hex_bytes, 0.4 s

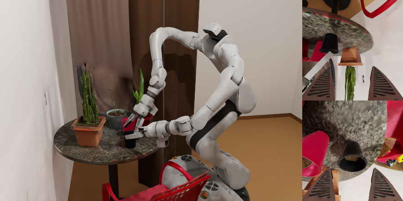R -128 781 1612, -51 80 -31, 51 0 -86, 118. L -97 724 1455, -78 36 51, -55 0 -84, 111. Camera 895, 0 34 94, 100 0 0

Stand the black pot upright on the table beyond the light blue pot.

83A80985A800800800017800800800800800800101
